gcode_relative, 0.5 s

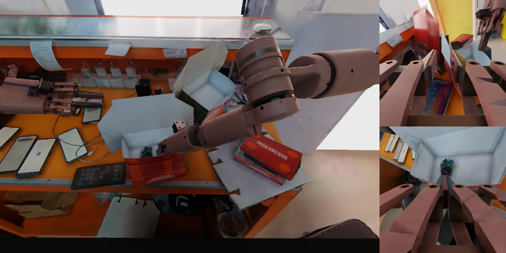R 347 81 176, 34 58 -74, 41 -80 -44, 0. L 444 252 276, 24 -93 -27, -94 -16 -30, 22. Base. Head 0 46. Camera 58 0 575, 69 0 -72, 0 -100 0

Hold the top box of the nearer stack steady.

T1 G91 G1 X0.4 Y-2.1 Z-4.1 A-0.4 B0.1 C-0.6 S0.0
T2 G91 G1 X0.0 Y0.0 Z0.0 A0.0 B0.0 C0.0 S22.6
